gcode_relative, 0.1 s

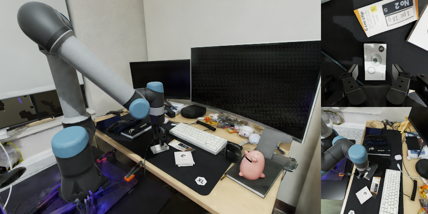R 350 -149 62, 0 0 -100, -57 -82 0, 64. Camera -249 -547 506, 80 50 -34, 51 -86 -6

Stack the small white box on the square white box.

G91 G1 X0.0 Y0.0 Z0.0 A0.0 B0.0 C0.0 S64.3
